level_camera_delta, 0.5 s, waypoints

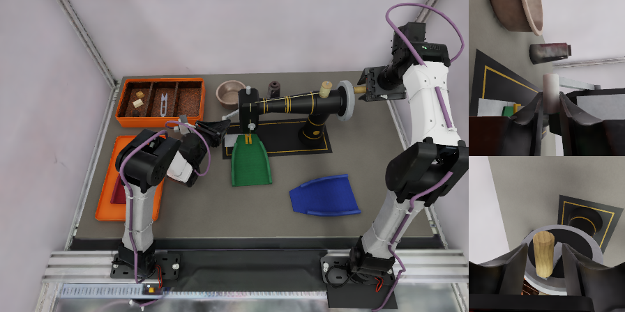R 363 624 568, 12 88 45, 3 45 -89, 41. L -59 777 569, 40 5 91, 15 -99 -1, 17. Camera 858, -3 87 49, 100 4 0

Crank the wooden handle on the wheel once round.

R500502491498499500467 L496499502497497526521
